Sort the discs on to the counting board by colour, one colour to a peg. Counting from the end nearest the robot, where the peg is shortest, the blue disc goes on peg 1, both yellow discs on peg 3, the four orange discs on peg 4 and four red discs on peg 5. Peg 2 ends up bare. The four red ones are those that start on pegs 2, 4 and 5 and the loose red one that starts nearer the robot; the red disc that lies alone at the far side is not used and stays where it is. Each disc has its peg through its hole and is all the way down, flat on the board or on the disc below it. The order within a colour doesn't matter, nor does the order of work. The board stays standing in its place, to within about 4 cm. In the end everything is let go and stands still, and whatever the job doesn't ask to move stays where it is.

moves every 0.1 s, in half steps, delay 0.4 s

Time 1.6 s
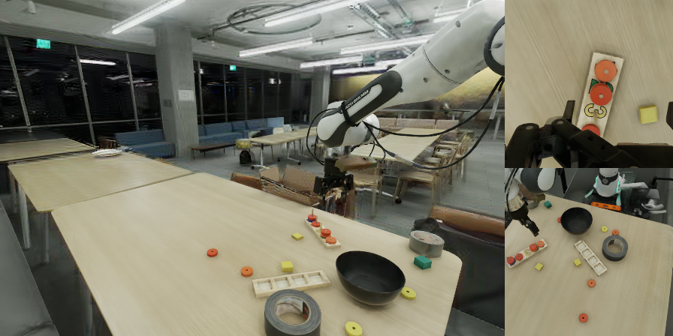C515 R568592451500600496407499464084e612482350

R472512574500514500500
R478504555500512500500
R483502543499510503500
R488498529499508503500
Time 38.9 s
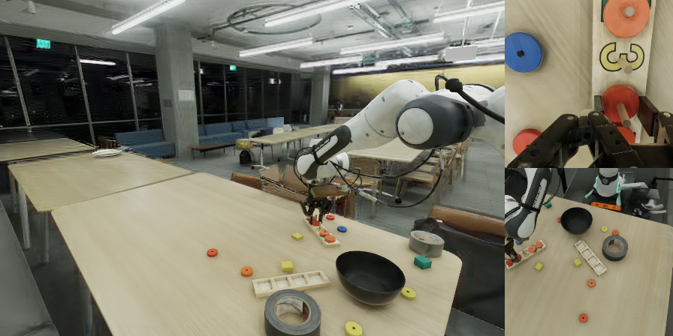C515 R563623479500600500402500482036e599508375

R499436498
R499438503
R495446525
R490454547
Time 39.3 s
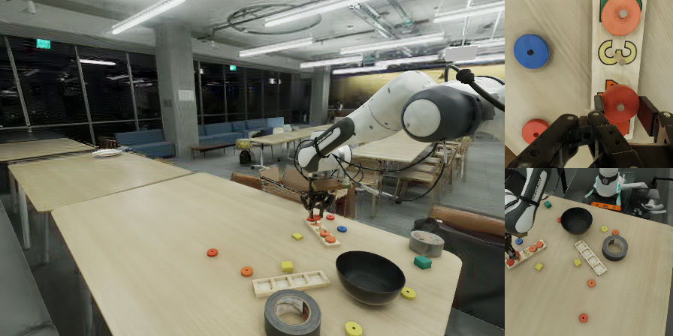C515 R564616478500600500402500482036e601504373

R487480565
R484506574
R486534568
R487552557
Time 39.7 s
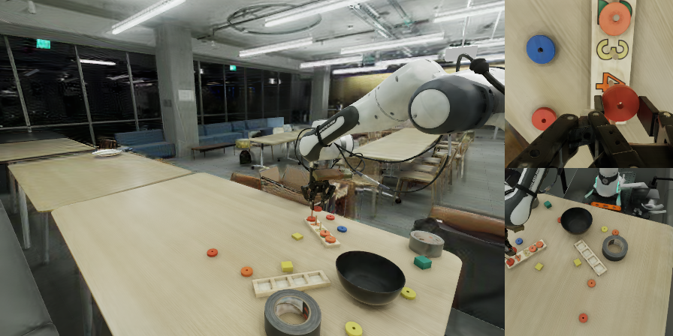C515 R564606478500600500402500482036e602501371

R486552542
R485544532
R486528528
R487516525
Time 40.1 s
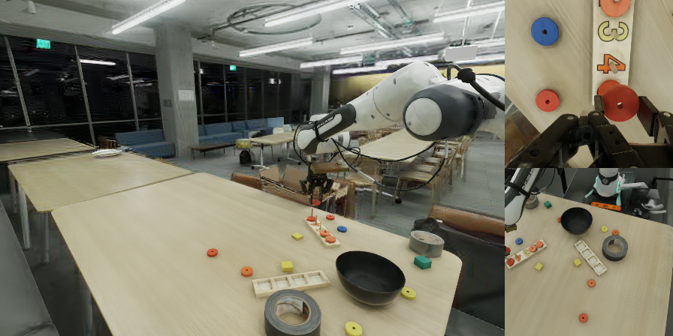C515 R563603484501600500402501482036e601505373

R487510525
R488508523
R488510523
R490512520
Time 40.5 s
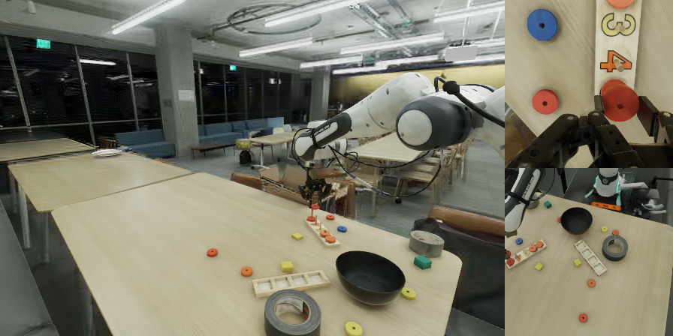C515 R563609485502600499402502482036e600509376

R489510518
R488508514
R489502510
R491498505
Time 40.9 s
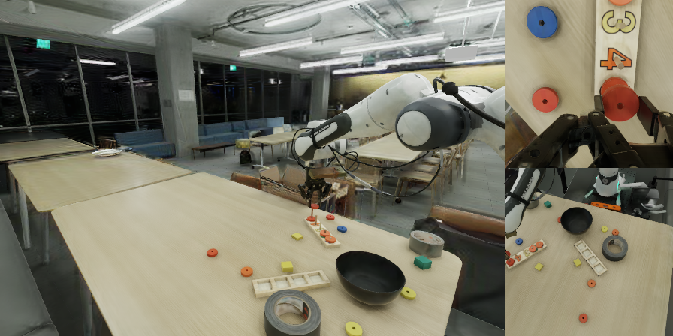C515 R563609486502600500402502482036e600510376

R496494499
R499494496
R501496496
R503498495
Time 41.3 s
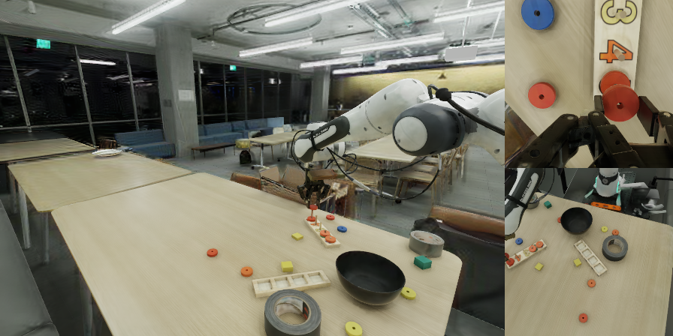C515 R562611489501600500402501482036e600512378

R503500495
R503500495
R503498495
R503498495
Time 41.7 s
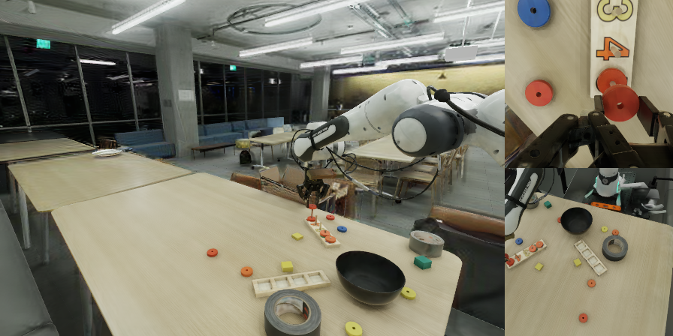C515 R561610489500600500402500483036e600513378

R503498495
R503498495
R503498495
R503498495
R503498495
R503498495
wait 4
R499504498
R501506496497500499490
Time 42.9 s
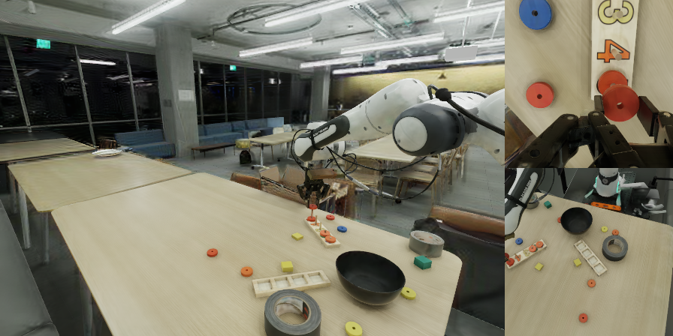C515 R562610488500600500402500482036e600512378

R499504496
R499502498
R497502499
hold
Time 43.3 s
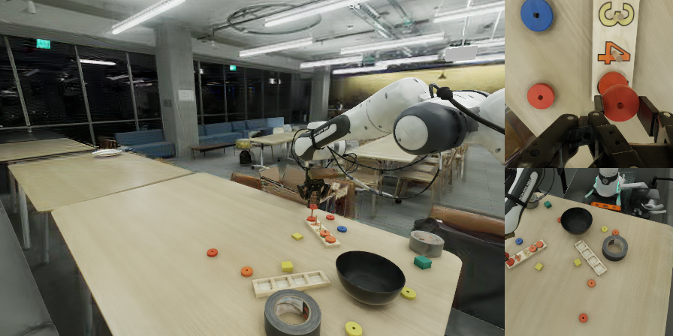C515 R562610488500600499402500482036e600512378

R498506501
R498510501
R498514501
R499516503
R497518505
R496518508
R497520509503500501490
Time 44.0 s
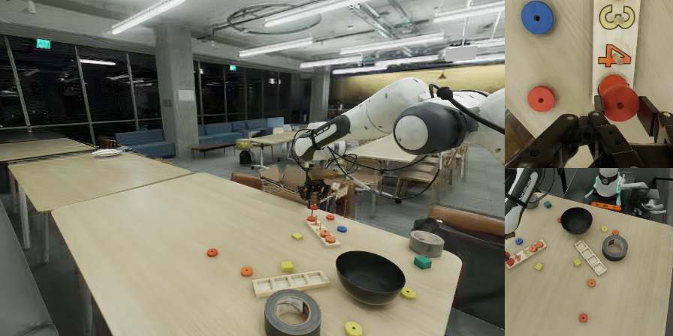C515 R563610487500600498402500482036e600512378

R495522512
R496522514
R495524516504500501490
R494524519507500502490
R494524521507500502490
R493526523509500501490
R493526525509500501490
R492528526509500501490
R492528526509500501490
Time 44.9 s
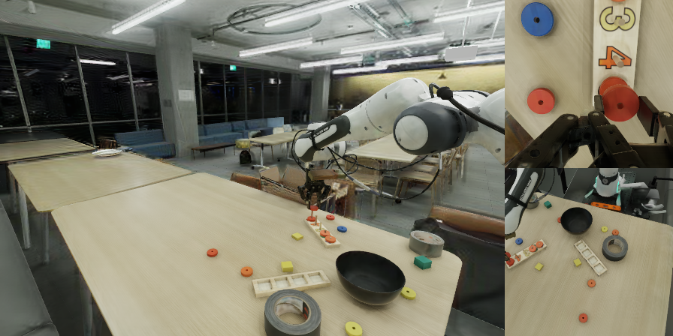C515 R563611487500600498402500482036e600512378

R494536521507500502490
R494542514
R495550512503500501490
R496556508
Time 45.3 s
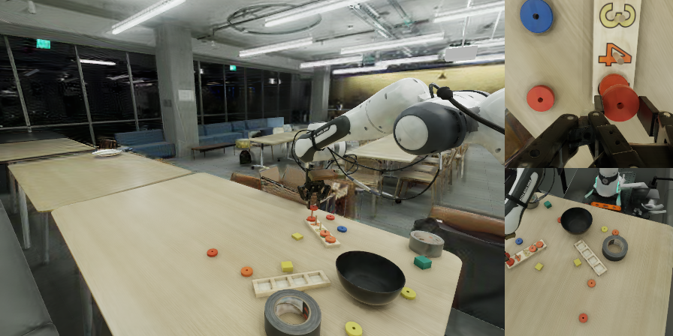C515 R562611488500600499402500482036e600512378

R496556508
R497564503500500500490
R498570501
R498578501
R498584501
R500500500
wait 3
R497500499
R497498497497500499490
R497498497
R497498497
R496498501
R497498503
R497498503
R497498503
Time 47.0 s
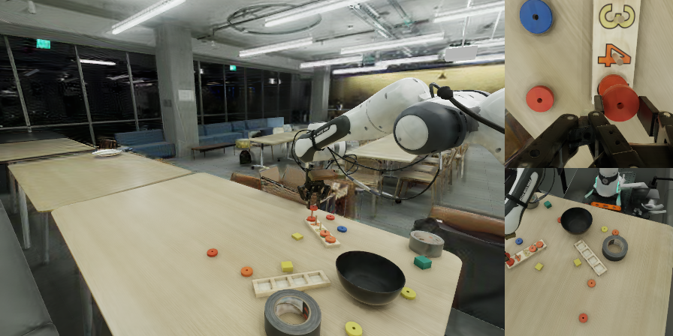C515 R562611487500600499402500482036e600512378

R497498503
R497498505
R498502507
R500506506
R500512506
R502518506
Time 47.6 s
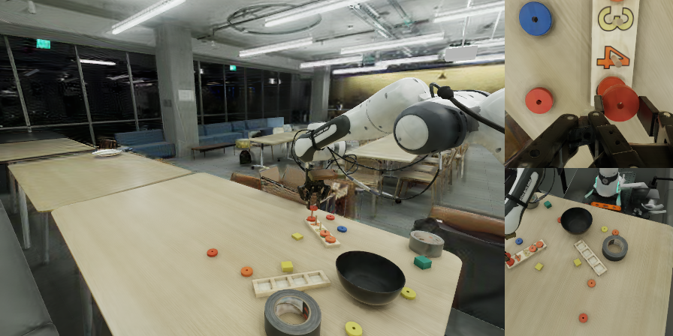C515 R562611487500600498402500482036e600512378

R501520508
R501522508
R499520511
R500522513504502499490
R499524515
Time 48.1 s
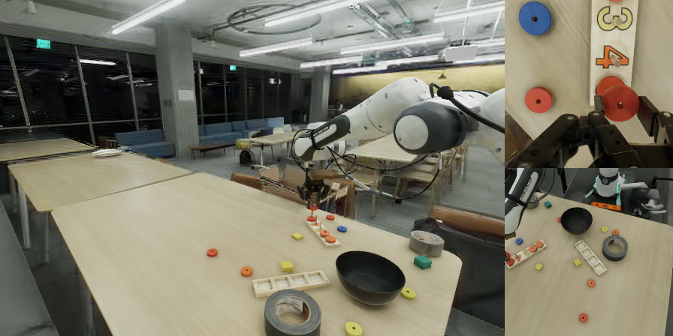C515 R562611487500600498402500482036e600512378

R499524517504502501490
R498524520506502500490
R497526522507502502490
R497526524509502501490
R496526527509502501490
R497528528509502501490
R497530528509502501490
R497536524509502501490
R498544520506502500490
R499544517
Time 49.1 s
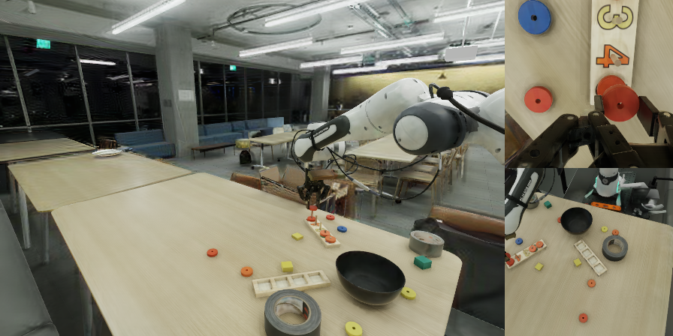C515 R562611487500600499402500482036e600512378

R501550515
R501558510502502499490
R501556510
R502564506
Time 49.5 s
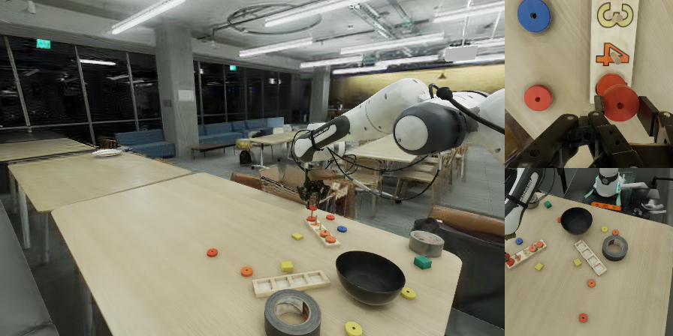C515 R562611487500600499402500482036e600512378

R503570503499502498490
R503570503
R503578503
R503586503
R503584503
R500500500500500500490
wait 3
R502500499
R504498501497502499490
R504498501
R503498501
R504498505
R504500505
R504502505
R504502505
R502502506
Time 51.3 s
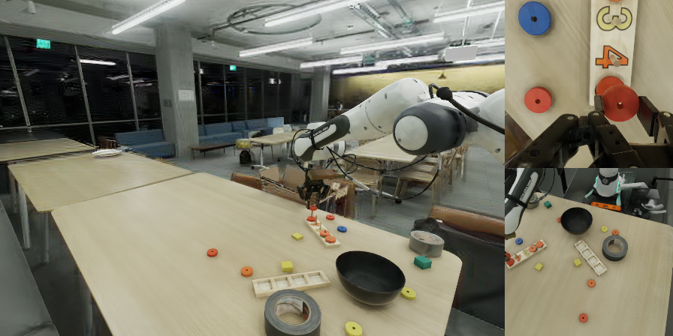C515 R562610487500600498402500481036e600512378

R499502504
R499508503
R499512503
R499516503
R499516503
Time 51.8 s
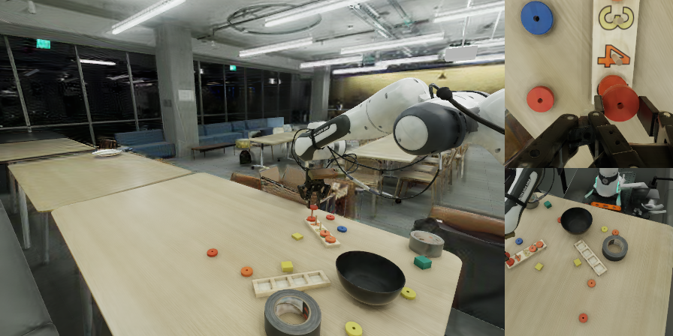C515 R562610487500600498402500482036e601512378

R499516504
R499520504502500499490
R498520507504500501490
R499522509
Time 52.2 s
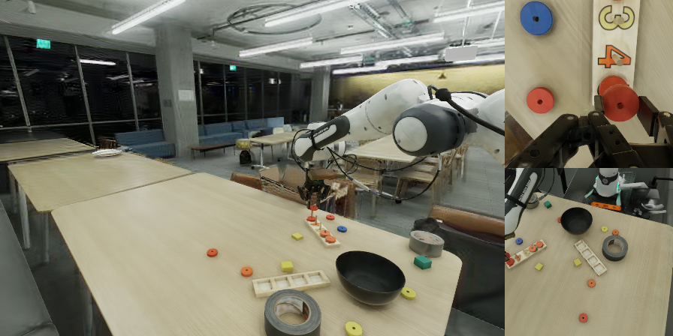C515 R562611487500600498402500482036e600513378

R497522511
R496524514506500500490
R497524516507500502490
R495526518509500501490
R494526521509500501490
R495526523509500501490
R495528523509500501490
R495528523509500503490
R497536518509500501490
R499540509504500501490
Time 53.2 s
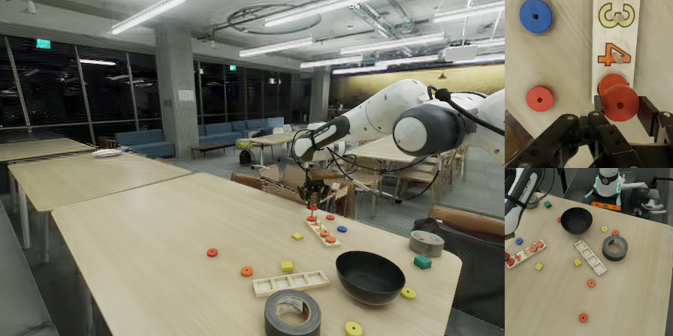C515 R562611488500600498402500482036e600513378

R498528507
R497522503
R497520503503500501490
R497516503
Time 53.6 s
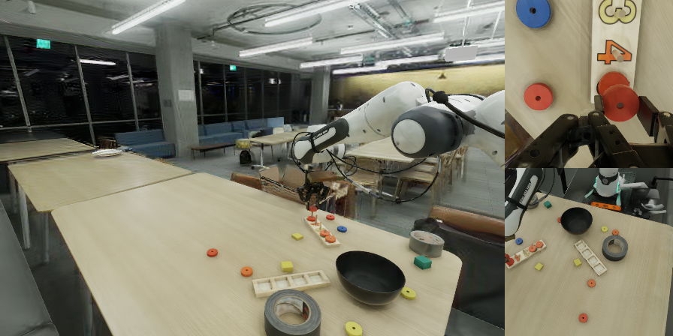C515 R562613489500600500402500482036e600514379

R496520501
R497522499501500502490
R497518499
R496520501
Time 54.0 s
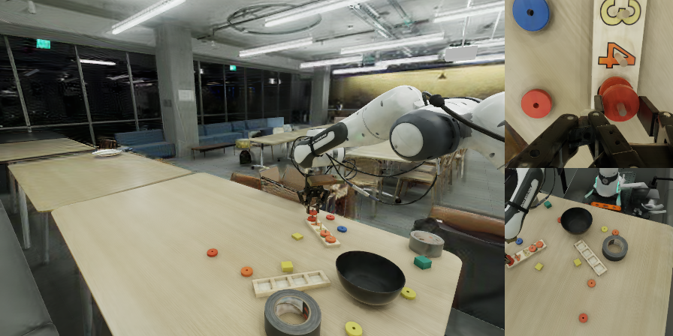C515 R562617488501600499402501482036e600515380

R495522504
R495518504
R496514506
R494508508
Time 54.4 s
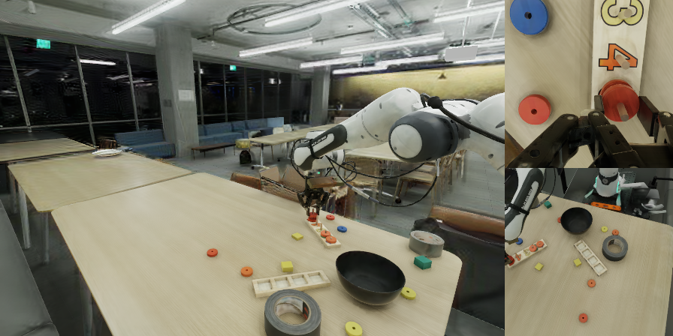C515 R563619487501600497402501482036e600516380

R494506508505500503490
R494504508505500503490
R496504506
R497504503
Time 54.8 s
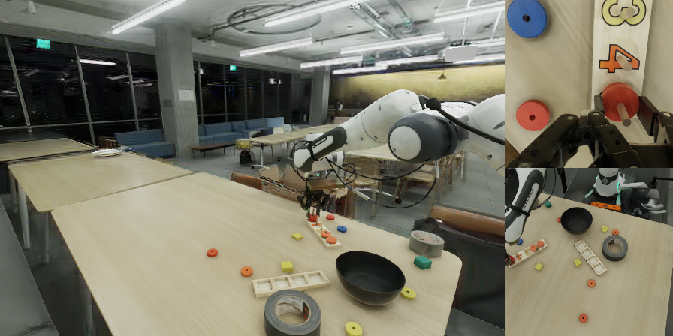C515 R563621487502600496402501482036e599517380

hold
hold
hold
R501502496
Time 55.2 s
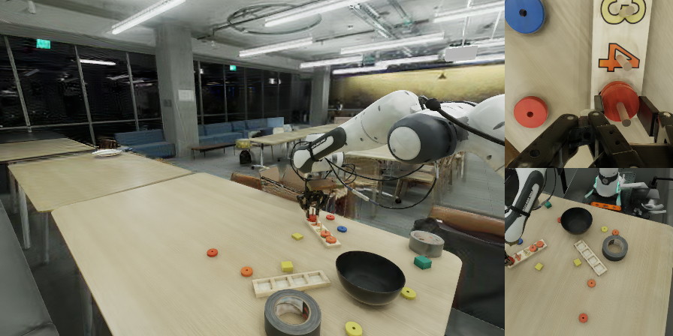C515 R562621488501600498402501482036e599517380

R501502496
R501502496
R501502496500500500521
R501500496500500500521
R501486496500500500521
R501468496500500500512
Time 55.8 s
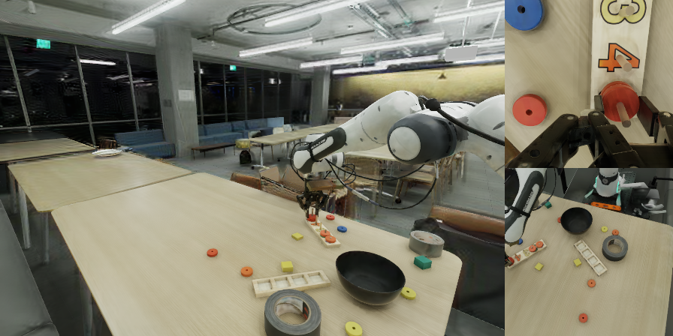C515 R562621488501600499402500482036e599517380

R499430498
R499400496
R505394482
R509400463
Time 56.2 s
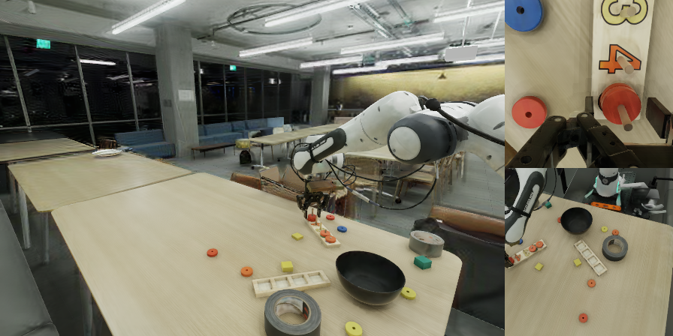C515 R562622488501600499402500482054e599517380

R522424417494500496500
R529448375494500496500
R536478339494500494500
R543496320498500494500
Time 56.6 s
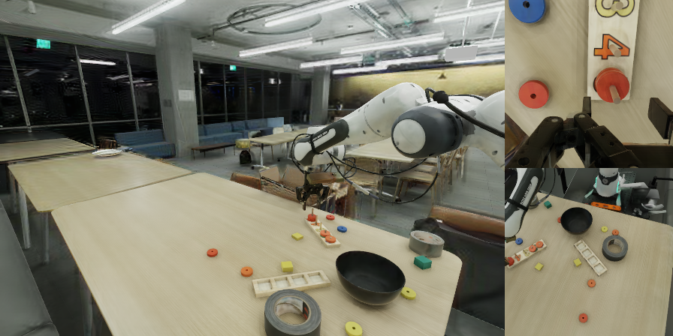C515 R561612490498600502402499482056e600512378

R543530341500500494500
R544556368502500493500
R537564414502500493500
R531566452502500493500
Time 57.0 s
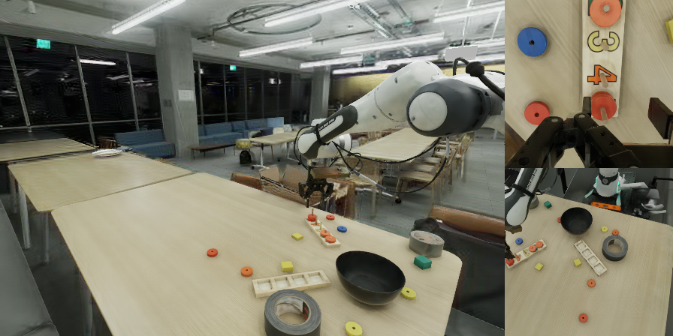C515 R562607477497600499402497483056e602501371

R521550481503500495500
R513538496
R506526504
R501522508
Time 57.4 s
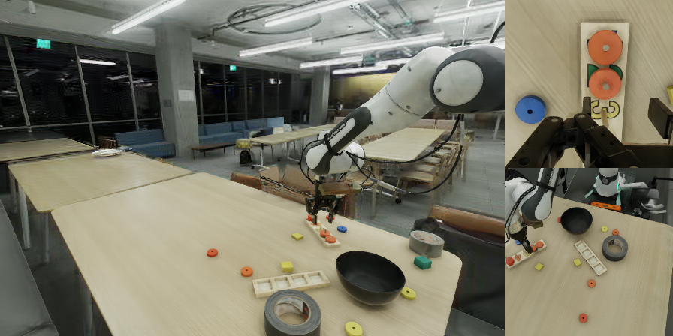C515 R565616459498600499401498484056e604492362

R499512509
R497504509
R497498509
R497496509
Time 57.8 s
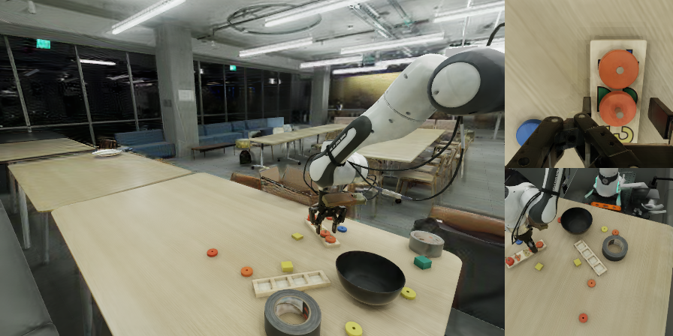C515 R568623456499600499401499484056e604493363

R497496509
R497496509
R497496509
R497496509
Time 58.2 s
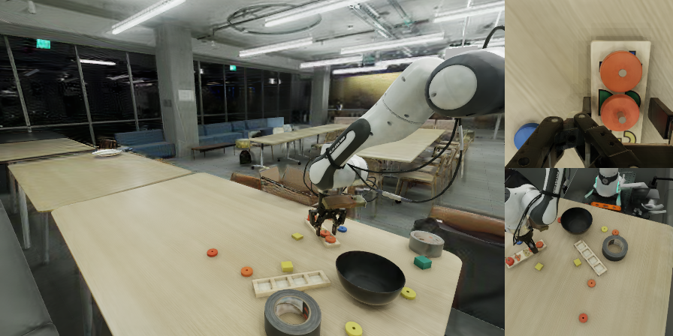C515 R568624456499600499401499484056e603493363

R496496508
R498498507
hold
R503502501
R506502500
R506502498
R506500498
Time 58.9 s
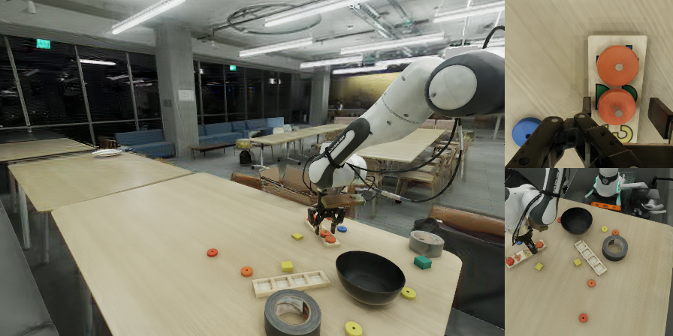C515 R567623457499600500401499484056e603493363

R503498497
R503498497
R501498497
hold
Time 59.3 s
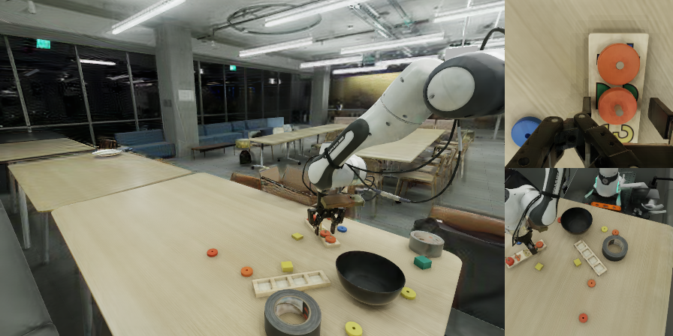C515 R567624457499600500401499484056e603494364

hold
hold
hold
R499498498500500500464
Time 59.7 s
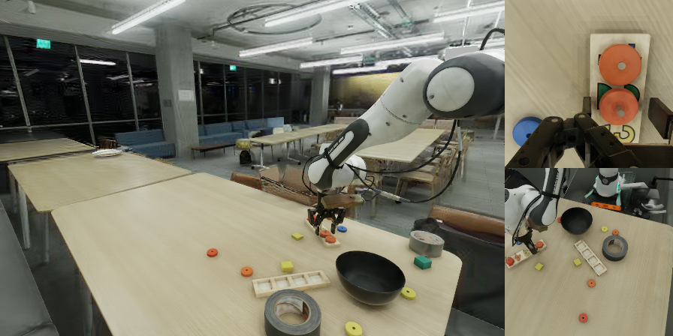C515 R567624457500600500401500483056e603494364

R500498500500500500464
R499498498500500500467
R500498500500500500477
R499500498500500500484
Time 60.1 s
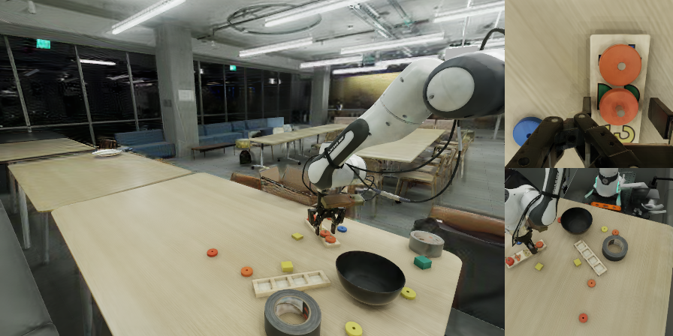C515 R567624457500600500401500483055e603494364

R499500498500500500485
R499500498500500500485
R499500498
R499500498
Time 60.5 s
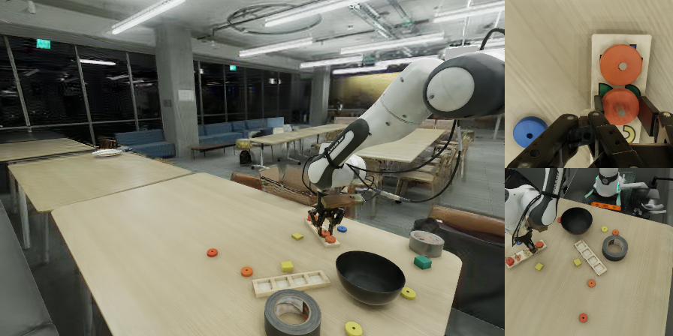C515 R567624457500600500401500483036e603494363

R499500498
R499500498
R503486495
R503472491
R503454491
R503438491
R503424495
R504416499
R500418525
R496422552
R490450585
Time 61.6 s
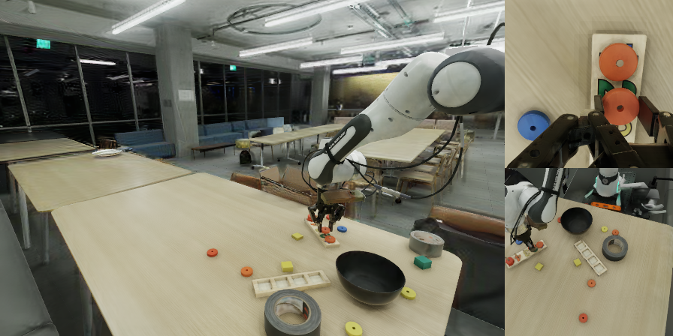C515 R567619457500600500401500483036e604492362

R486478607
R488516605
R487544597
R489560569
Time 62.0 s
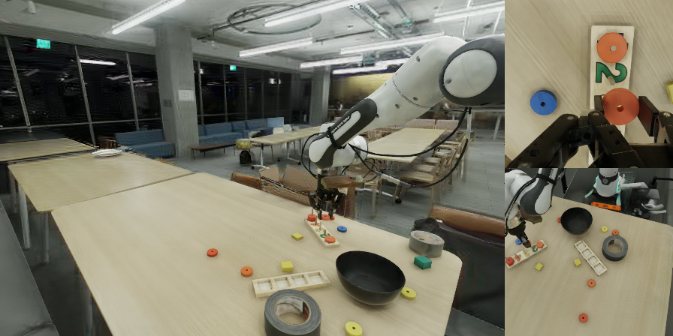C515 R567606460500600500401500484036e606489360

R487560544499494503490
R488548527497494505490
R487536519498494507490
R488520516499496509490
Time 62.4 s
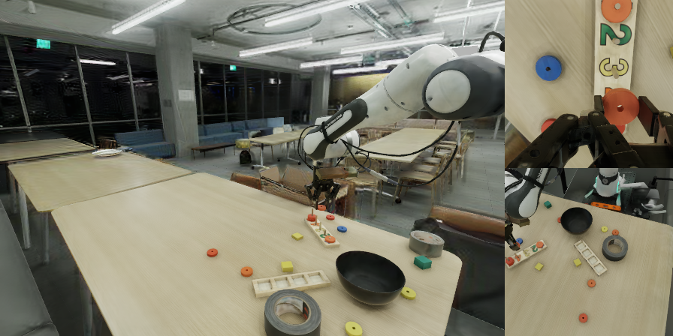C515 R566605472502600501401502485036e604495365

R490512514501496508490
R490508514501496508490
R489506512501496508490
R489508512501496508490
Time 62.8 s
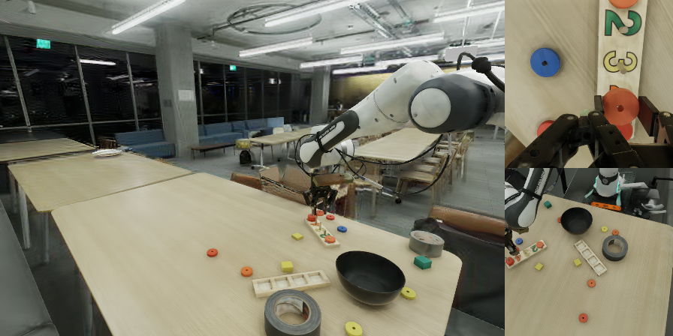C515 R566612475504600500401504485036e601500369

R489508512501496508490
R491508511501496508490
R493508511500496506490
R497506509
R496502506
R497500503
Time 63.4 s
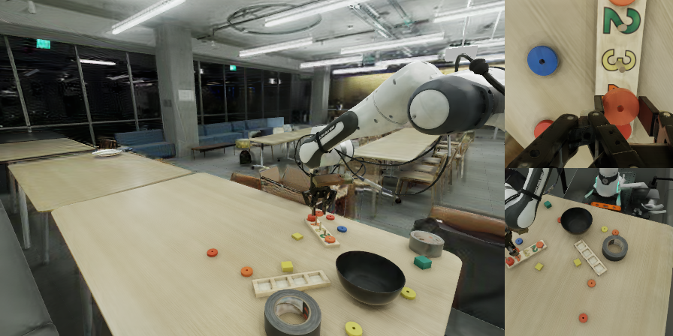C515 R565612475503600499401502484036e601501370

hold
hold
hold
hold
